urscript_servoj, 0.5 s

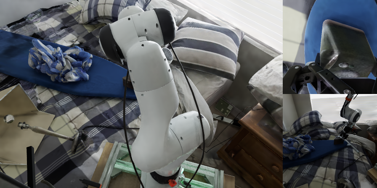R joints 46 35 -22 -126 94 148 -137, 491 253 105, 11 47 -88, -98 18 -3, 78. Camera -264 14 1067, 56 17 -81, 27 -96 -1
servoj([0.8070, 0.6190, -0.3776, -2.1945, 1.6446, 2.5813, -2.3903])
rq_move(28)

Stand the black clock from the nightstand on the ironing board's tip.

servoj([0.7892, 0.6533, -0.3618, -2.1738, 1.6957, 2.5699, -2.4326])
rq_move(147)
